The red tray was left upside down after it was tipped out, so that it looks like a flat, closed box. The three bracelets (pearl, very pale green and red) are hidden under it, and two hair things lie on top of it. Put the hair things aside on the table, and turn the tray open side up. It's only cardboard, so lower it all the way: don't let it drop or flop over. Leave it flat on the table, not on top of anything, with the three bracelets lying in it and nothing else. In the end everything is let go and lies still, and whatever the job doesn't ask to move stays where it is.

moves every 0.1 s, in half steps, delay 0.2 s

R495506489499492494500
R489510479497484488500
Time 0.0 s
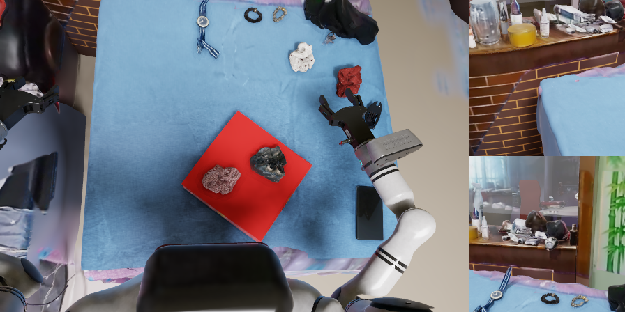C576 R578659321470528591595499531064e575650203 L414658317517558580598502478065e420647219

R486518468494478483500
R481520462493472479500e556476479
R481522460491472479500e560472480
R487522459493472477500
R483522458493470477500
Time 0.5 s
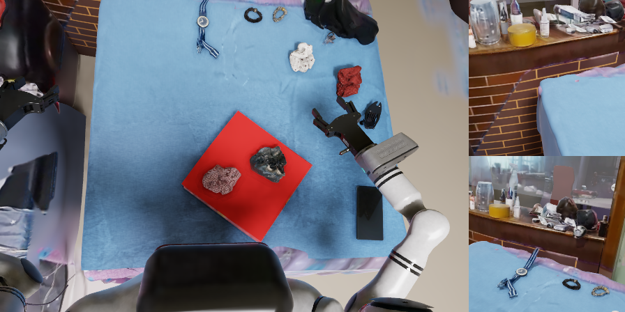C576 R574662314459536584587488548064e583647201 L414658317517558580598502478065e420647219

R483522458491472479500
R483522458493472477500
R479520460493470477500
R479518460493470479500
R479518460495470478500
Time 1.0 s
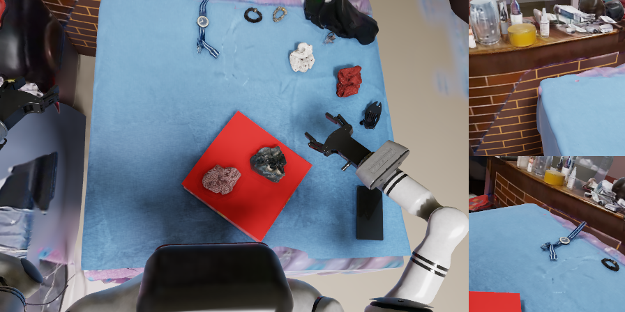C576 R569669303448551568567475570064e593641200 L414658317517558580598502478065e420647219

R479520460493470477500
R481520460493470477500
R483518460495470476500
R483520460495470476500
R481520460493470477500
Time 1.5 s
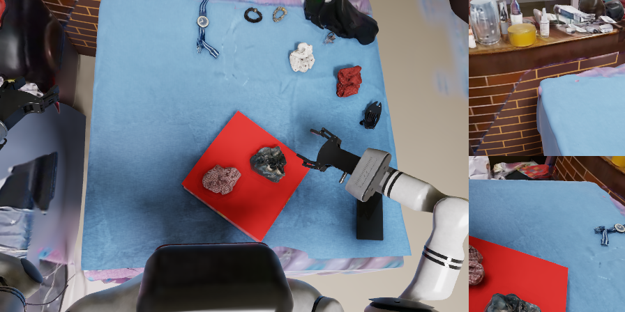C576 R564674293443566550540469586064e600636203 L414658317517558580598502478065e420647219

R483518460493470477500
R483518462495470476500
R486518466495474478500
R491510477496482486500
R492508483497486488500
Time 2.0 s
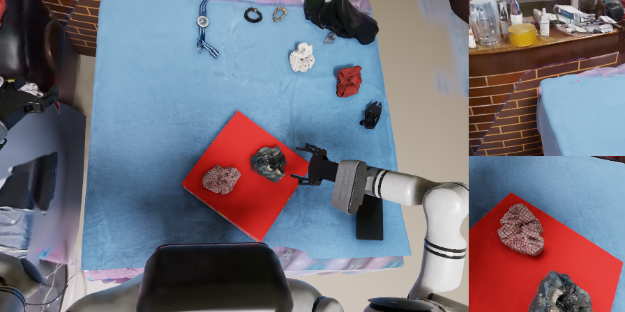C576 R559679282447579531510469595064e604633207 L414658317517558580598502478065e420647219

R492510481497486488500
R492508483499486490500
R494506487499488492500
R497504488499490494500
R497504490499492492500
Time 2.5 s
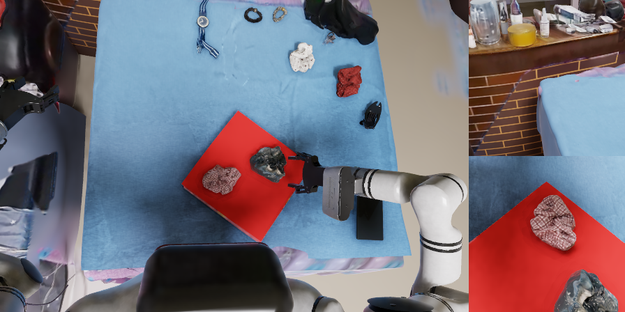C576 R556682277452585523495471596064e606631211 L414658317517558580598502478065e420647219

R495506489497492492500
R495506489499490492500
R497504490499492494500
R500500496
hold
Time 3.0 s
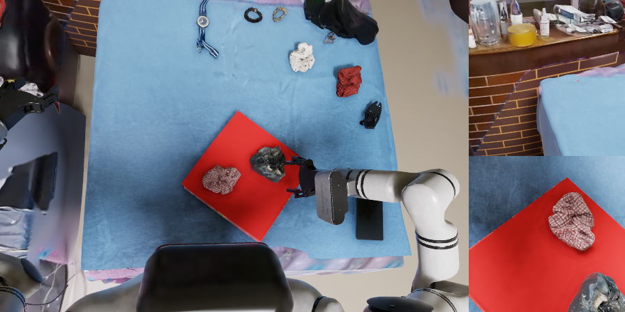C576 R555683274455588518486473595064e607631213 L414658317517558580598502478065e420647219

hold
hold
R493518507
R488534518
R482538518
R480536515
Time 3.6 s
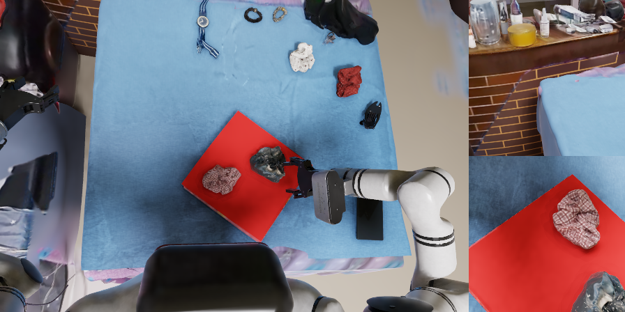C576 R555685274456588517484474595064e606631214 L414658317517558580598502478065e420647219

R479534511
R479534511
R479534509
R479532509
R487516506500498502460
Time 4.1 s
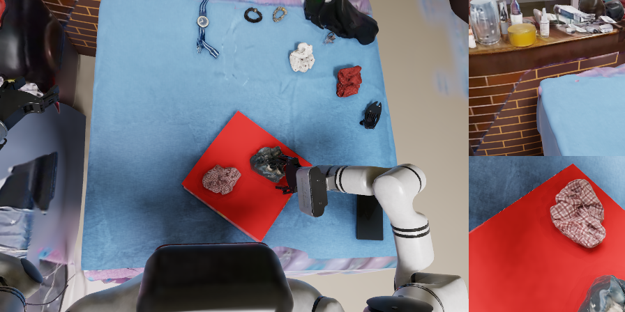C576 R550695278456588517484474595064e601636215 L414658317517558580598502478065e420647219

R494504503500498502460
R500500500500500500460
R502500502500500500463
R500500502500500500463
R500500502500500500463
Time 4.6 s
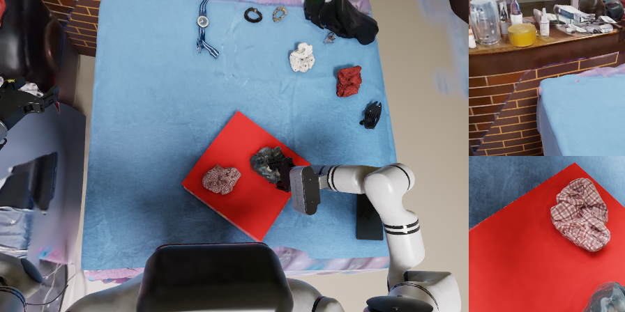C576 R548698278455588516483474595037e600637216 L414658317517558580598502478065e420647219

R504482501
R506464501
R511460505
R517464506
R513480504
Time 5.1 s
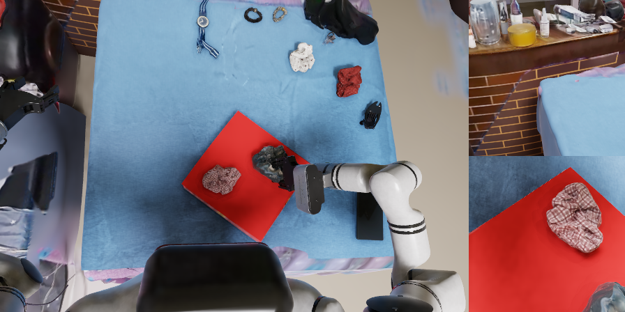C576 R549695279455588516484474595037e601636217 L414658317517558580598502478065e420647219

R502494502
hold
hold
R517500506500510500490
R536500512500518500490
R557502517500528498490
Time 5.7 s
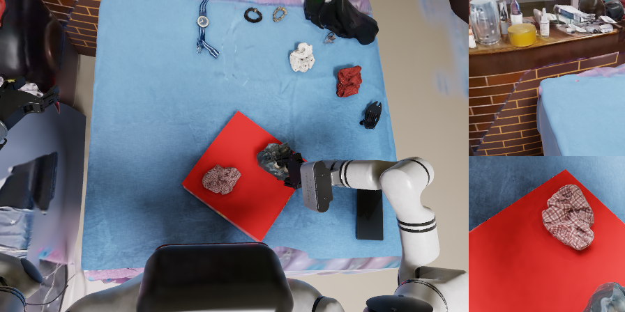C576 R552690280456588517485474595037e603634218 L414658317517558580598502478065e420647219

R567504522500534500490
R544504513500520500490
R544504513500522500490
R559502519500530500490
R546504512500522500490
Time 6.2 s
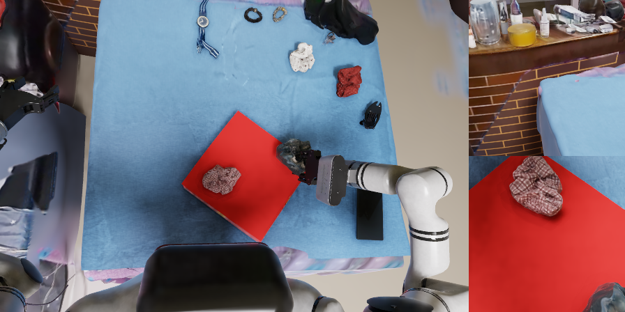C576 R564691284461588526506474596037e604633213 L414658317517558580598502478065e420647219

R544504513500520500490
R559504519500530500490
R544502515500522498490
R544502513500520500490
R559502521500530500490
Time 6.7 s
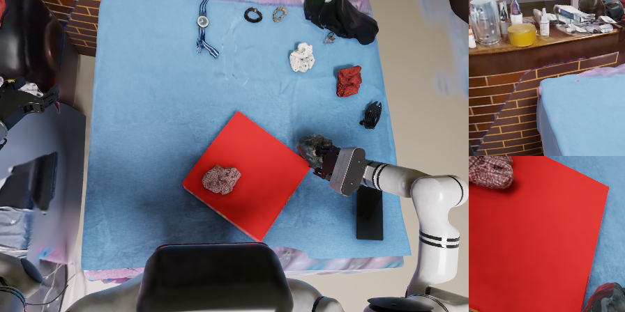C576 R577691288468588534528474593037e604633209 L414658317517558580598502478065e420647219

R546502514500522500490
R542504513502520500490
R559508519502530500490
R546506512500522500490
R525524507500510500490
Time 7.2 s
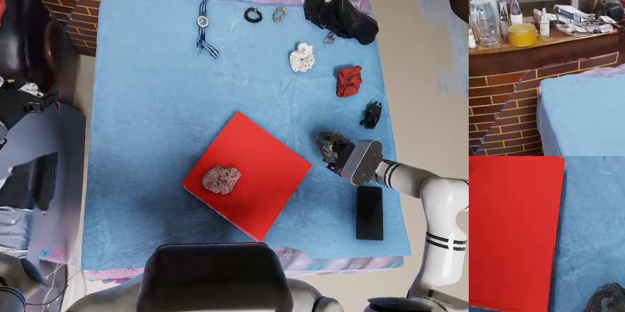C576 R590692292476588541547474584037e604633208 L414658317517558580598502478065e420647219

R519540508500506500490
R517542506500506502490
R513532506
R509522505500504500490
R502518504
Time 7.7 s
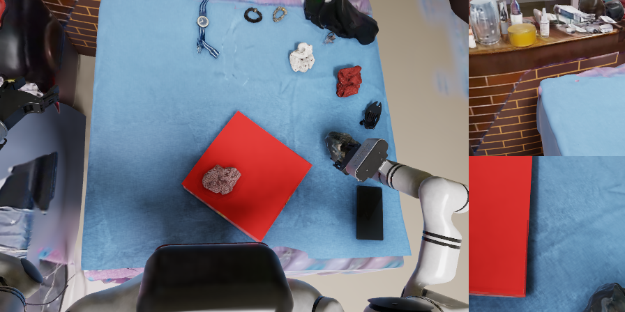C576 R597700294480588543555474580037e603635208 L414658317517558580598502478065e420647219

R500518504
R502518504
R500514504
R500514502
R500514502
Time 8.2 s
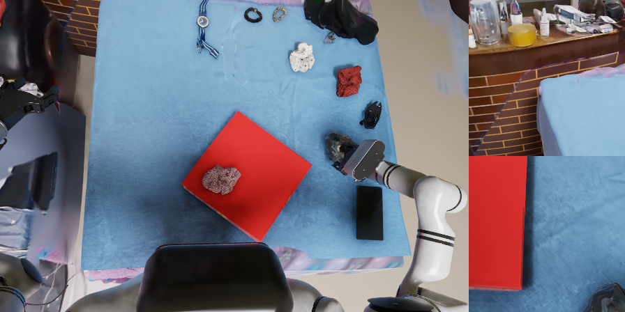C576 R599704295481588543556474579037e601636208 L414658317517558580598502478065e420647219

R500512502
R498506502500500500527
R498502502500500500527
R498502502500500502522
R498502502500500502505
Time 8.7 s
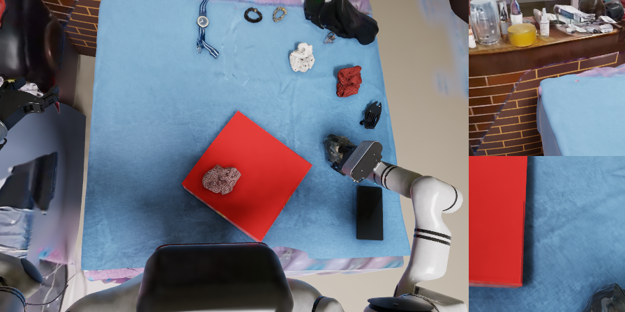C576 R599707295481588543556474579049e601636209 L414658317517558580598502478065e420647219

hold
hold
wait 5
R504472485
R509444473
R487438473492514503500
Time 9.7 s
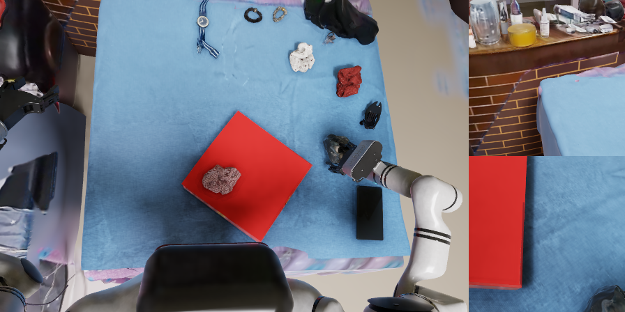C576 R599706295480588543556474579062e601636209 L414658317517558580598502478065e420647219

R455442481487528506500
R436448492487528506500
R433456496485528508500
R429466499485528508500
R432472501487526508500
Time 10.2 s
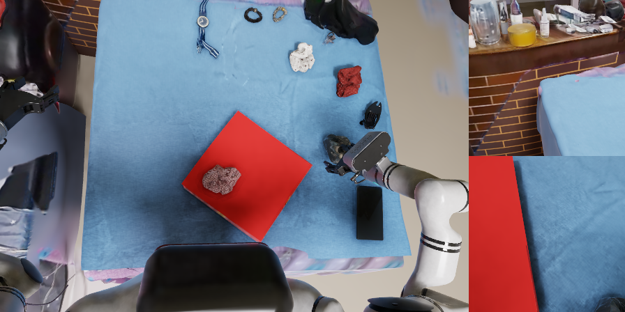C576 R590691291484591539573485566062e602635209 L414658317517558580598502478065e420647219

R456484500493514505500
R456494500493516505500
R441500497485530508500
R454498502493514505500
R456498502493514505500
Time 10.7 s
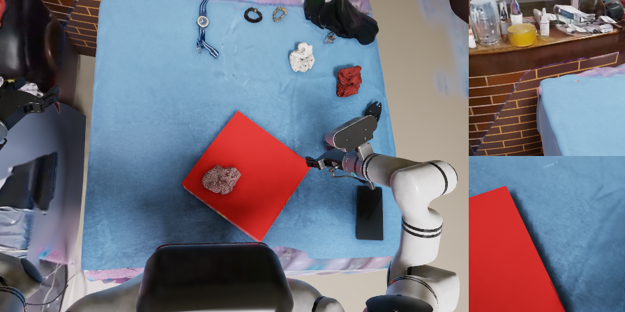C576 R575686291485593532588497547062e599637221 L414658317517558580598502478065e420647219

R441502497487530508500
R452500500493514505500
R454500500493514505500
R443502497487530508500e473498544
R454500500491516505500e492492531
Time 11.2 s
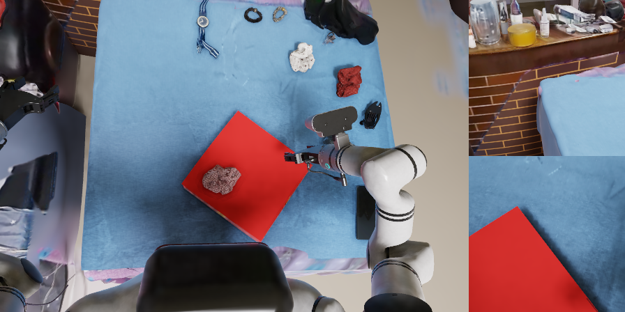C576 R563686291485595527595506530062e591640231 L414658317517558580598502478065e420647219

R460498499491514505500
R446500501487528508500
R456502500493516505500
R455502498491516505500
R441502497485530508500e476490535
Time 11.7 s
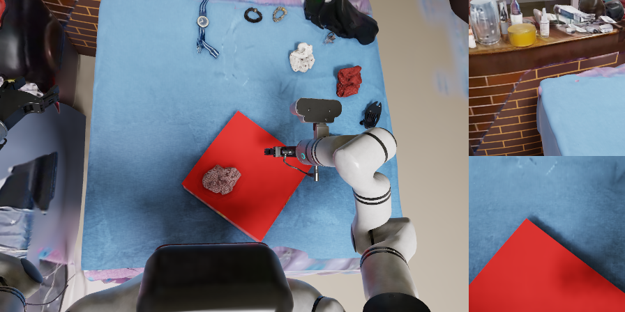C576 R550686291484596521599515508062e584640240 L414658317517558580598502478065e420647219

R454498500493516505500e497484527
R462498501495514505500
R452500500489526507500
R455500498491516505500
R466500498492514503500e499486520
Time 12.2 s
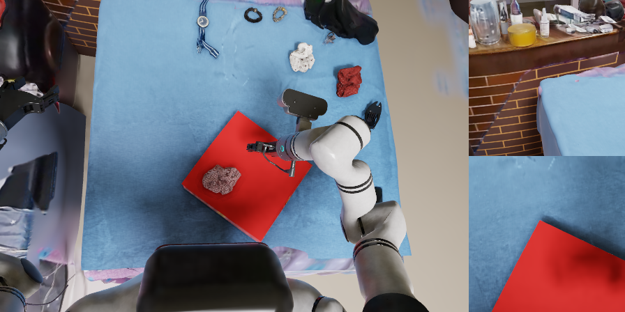C576 R538686291482597516597520485062e579638246 L414658317517558580598502478065e420647219

R468502500493516505500e504482520
R472500503495512505500
R478500501494512503500
R480500499496508502500
R486500500498506500500e510486513
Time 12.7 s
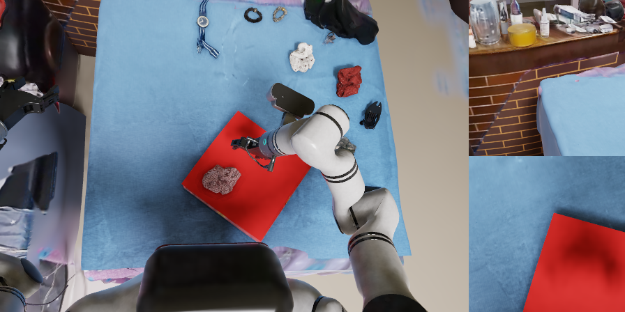C576 R528687291479597512593523470062e575637250 L414658317517558580598502478065e420647219

R488500500496508500500e516482514
R490498503498506500500
R490502501498506500500
R486502500496506502500
R492500499e507490507
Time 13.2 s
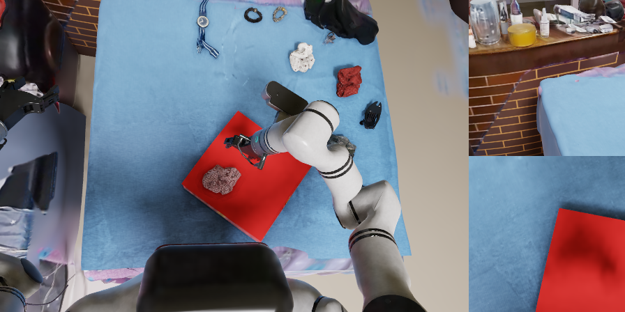C576 R524686290478597510590524464062e574635253 L414658317517558580598502478065e420647219

R496500500e511490507
R504500503
hold
hold
hold
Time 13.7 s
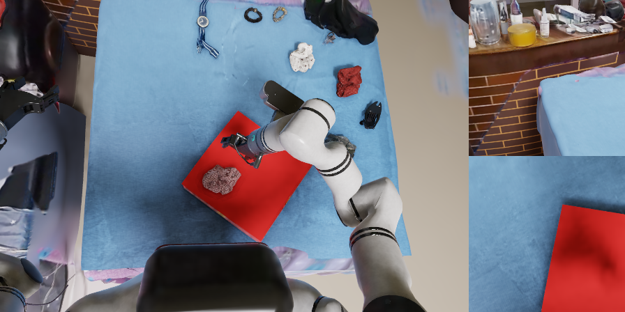C576 R522687290477597509589525461062e574634254 L414658317517558580598502478065e420647219

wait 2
R498508472
R497516444
R497528432
R496534436
R497540456e522516465
R497544478e525508475
R505544495
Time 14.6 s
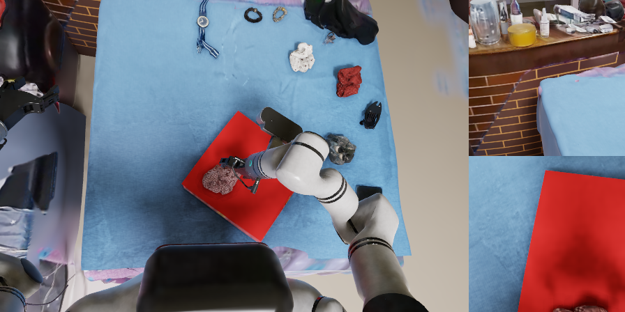C576 R521693278478597509589524462062e576640246 L414658317517558580598502478065e420647219

R503546496
R502526498
R500508498500502500460
R500502500500502500460
R500500498500500500460
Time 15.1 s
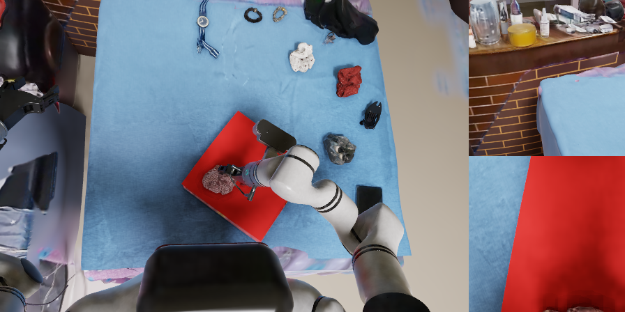C576 R522702276478597510589524461056e579641241 L414658317517558580598502478065e420647219

R500500496500500500469
R500500496500500500472
R500500498500500500473
R500500500500500500474
hold
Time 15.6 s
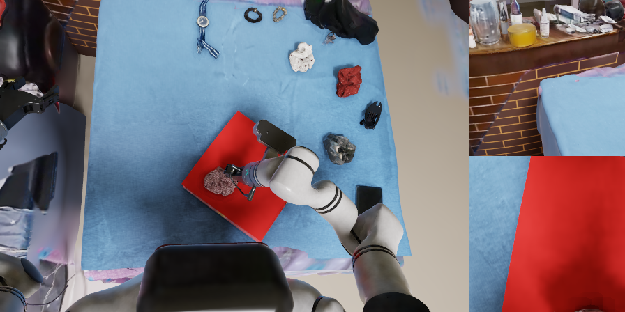C576 R522702276478597510589524461027e579641241 L414658317517558580598502478065e420647219

R502482502
R504464503
R509460511
R516464516e515478526
R512480513e512482519
R505492507
hold
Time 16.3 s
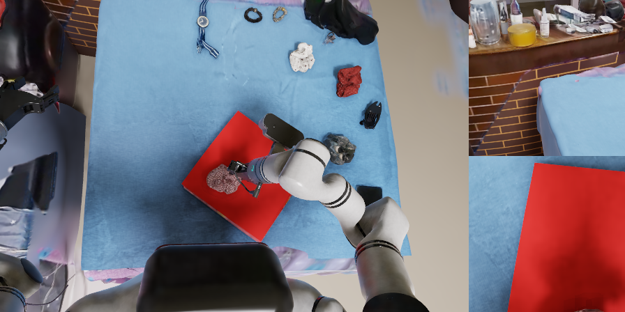C576 R524694277478597510589524461026e581639244 L414658317517558580598502478065e420647219

hold
R523500521500504500490
R545500541502506500490
R536500532502506500490
R536502528500506500490
R545502539500506500490
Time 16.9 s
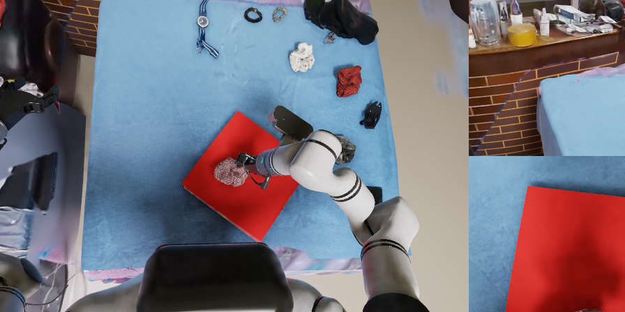C576 R529694282478597511588524459026e584637245 L414658317517558580598502478065e420647219

R561502549502510498490
R538502530500506500490
R538502530500506500490
R547502540502508500490
R559502549502510500490
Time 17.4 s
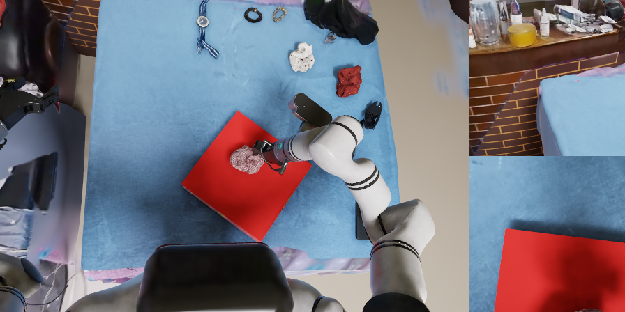C576 R539694290479597512586524455026e589634245 L414658317517558580598502478065e420647219

R538502530500506500490
R538500531502506500490
R546500543502506502490
R559500551502510500490
R536498532502506500490
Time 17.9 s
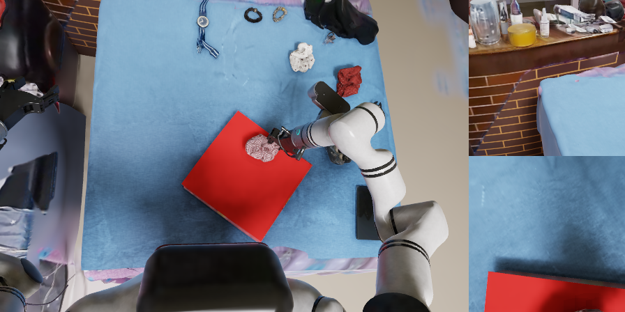C576 R551695299480597514583524450026e593631245 L414658317517558580598502478065e420647219

R534498534502506500490
R546500543500508500490
R557498551502510500490
R534496534
R536498534502506500490
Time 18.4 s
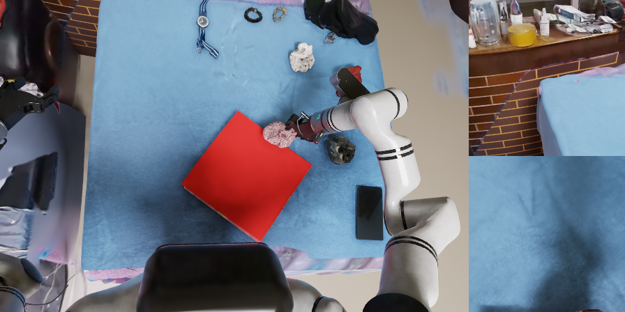C576 R563696309481597515580524445026e595626248 L414658317517558580598502478065e420647219

R546500545502506500490
R557500551504508500490
R533498534502506500490
R523518525
R523534525502502500490
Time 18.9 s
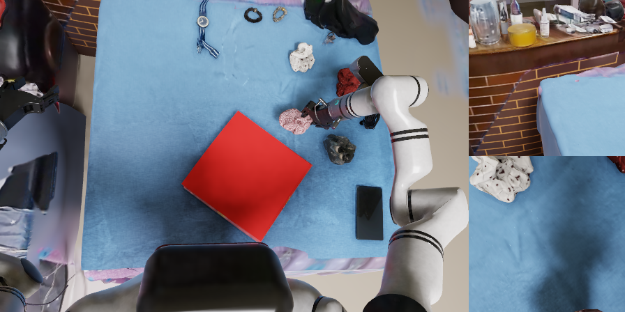C576 R575697318482597517577524441026e594622253 L414658317517558580598502478065e420647219

R521538520
R514530518
R508518515
R501516510
R499516508
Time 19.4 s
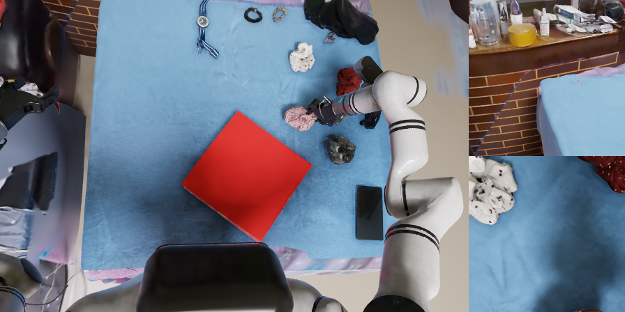C576 R581704323483597518576524440026e591620256 L414658317517558580598502478065e420647219

R500516504
R499514506
R499514504
R499512506
R499512506
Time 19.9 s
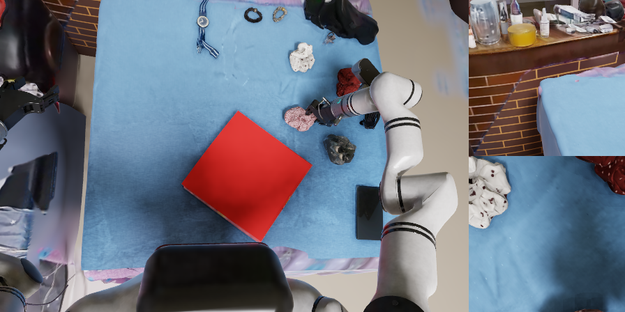C576 R581708324483597518576524440026e589620258 L414658317517558580598502478065e420647219

R497508504
R496502502500502502527
R499500504500502502527
R499500504502500500521
R499498504502500500505
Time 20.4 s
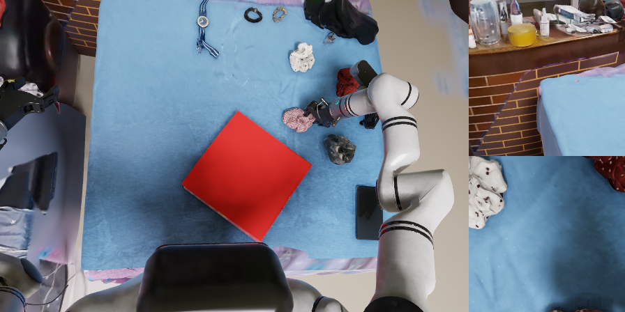C576 R581711324483597518576524439029e587620259 L414658317517558580598502478065e420647219

hold
hold
hold
hold
hold
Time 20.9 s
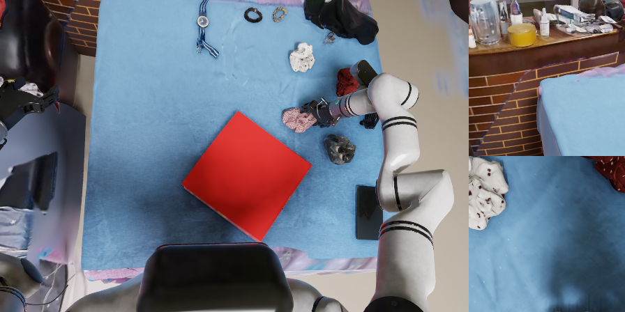C576 R581710324483597518575525439051e588620258 L414658317517558580598502478065e420647218

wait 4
R503478494 L515508494498510502500
R507454489 L529516488497520506500
R506450469504490500500 L542526479493528509492
R498456450506482499500 L549530476491532509492
R494468434504478501500 L549530476491534509489
R490470435506476501500 L548526478491532509493e474488499
R494482454504484501500 L532516486495520505500e480490499
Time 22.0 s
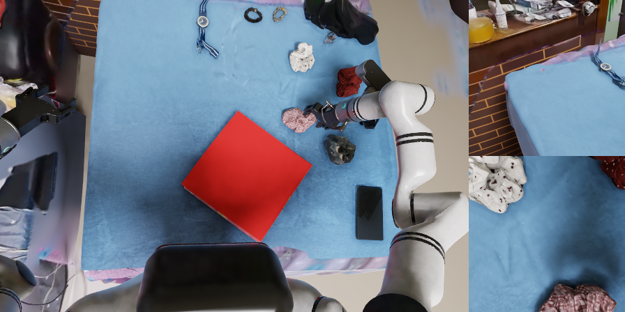C576 R579700318480596520581528448051e597623249 L424664312530563572590507457058e417646218

R492486453504484501500 L530518484495522507494
R485480441506478501500 L540526481493530509494
R490488455504484501500 L532516486497522504500
R492494453504484501500 L532514486497522506494
R482492440508476501500 L544524480493530509495
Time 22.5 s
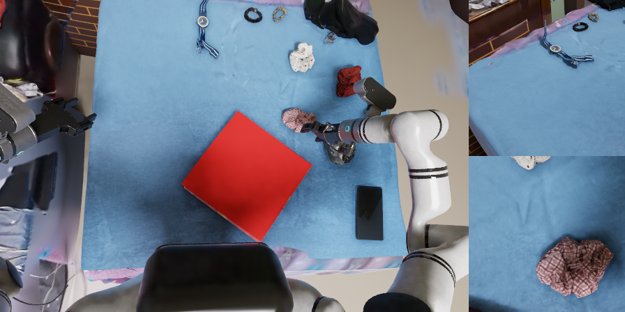C576 R576694305475594522588531465051e604626236 L434669308541569559576509436048e413644219

R490498455504484501500 L532516486495520505500
R493504457504484501491 L531516486495520507493
R483504444508476501491 L544524480493532509494
R488504455502486502494 L531516488495522507500
R486506455502486502493 L531514488497520506494
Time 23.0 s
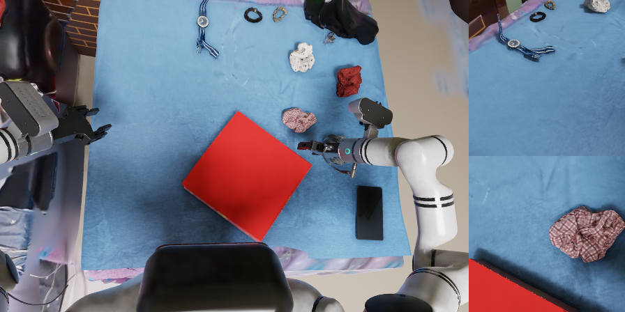C576 R572693293470593523593534485046e607628225 L443675303548575546560510420040e412642223

R481506442508476501494 L544524478493530509494
R486508455504484501500 L532516486495520505500
R486506455504486503493 L531514488497520506493
R479504444508476503493 L542524481493530509494
R486508455502486502500 L531516486495522507500
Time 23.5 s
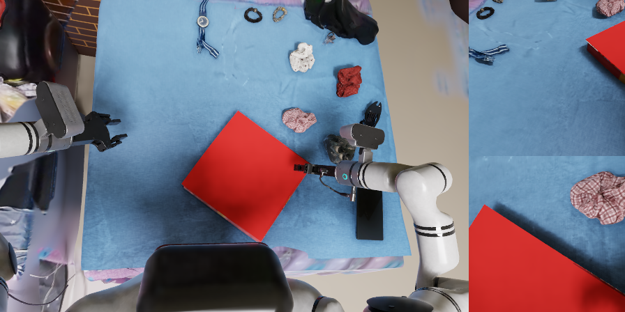C576 R568694281465591522594535502036e608629213 L452679299552579532541509409033e413640228

R485506458504486501493e489508461 L531516488497522506494
R479506444508476503494 L542526481493530509494
R486506455502486504500 L532514486495520505500
R486506455504486501493 L533514488497522506494
R479506442508476501493 L544524478493532509494
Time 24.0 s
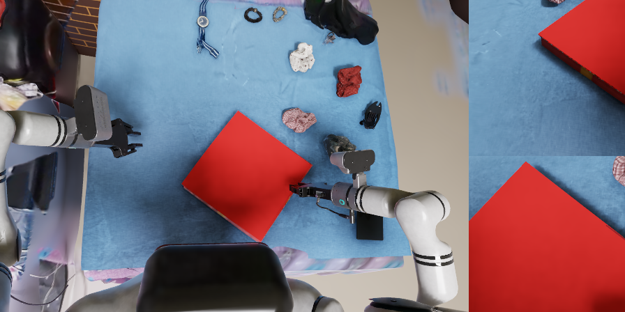C576 R564696268460589520591536521026e606630200 L462685295552584515518506402024e415638236

R484506454502486502500 L532514486497522506500
R485504460504484503493 L531514488497520506494
R479506444508474503494 L542526481493530509495
R486506455502486502500 L534516486495522505500
R487504457504488501494 L533514488497520506495
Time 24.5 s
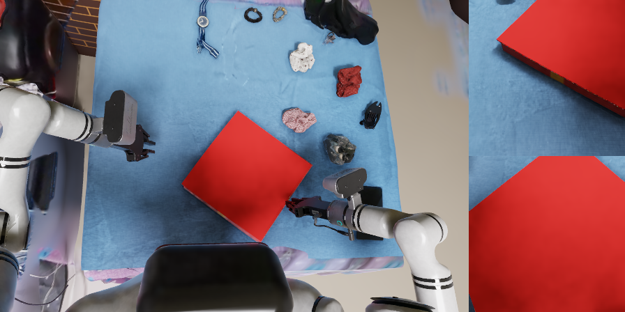C576 R560697257455588518585535540015e604628190 L470690291548588500496502400016e419636243

R482504450508480503495 L538520483495526509495
R484506456502486504500 L537514487497522504500
R488504467502488502500 L529512490497520504500
R486502469504488501500 L527514489497520506500
R488502469502490502500 L529512490497518504500
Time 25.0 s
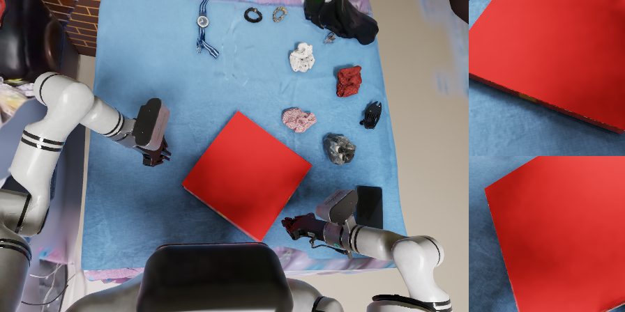C576 R556698245452586515577534554008e601625181 L479695287541590487476497403009e426634250

R491502475502492502500 L523510493497514504500
R494500485502494502500 L514506496498508502500
R494500487500496502491 L512504499500506502492
R494502487502494500491 L510504497500506502492
R494502485 L512504497500508502500
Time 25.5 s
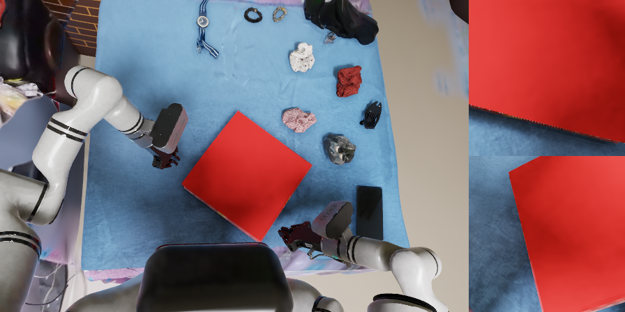C576 R554699240450585514572533561005e599623176 L484697285536591479464493407006e432631255

R496502486500496500500 L510506497498508502500
R494502487502494502500 L512506497498506502500e503486512
R497502488 L512504497500506500500e499488510
R499502492 L504500501
hold
